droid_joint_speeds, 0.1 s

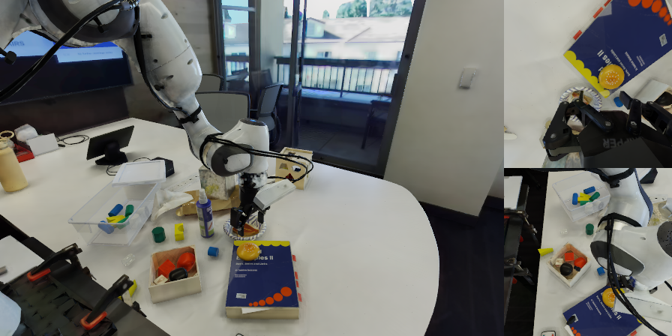R joints -14 47 -5 -107 10 153 -104, 574 -200 102, -1 2 -100, -97 25 2, 84. Camera 9 -546 638, 77 46 -44, 51 -86 -2

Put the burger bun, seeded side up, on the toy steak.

[-0.07, -0.04, 0.01, -0.08, -0.02, 0.05, -0.10, 0.04]
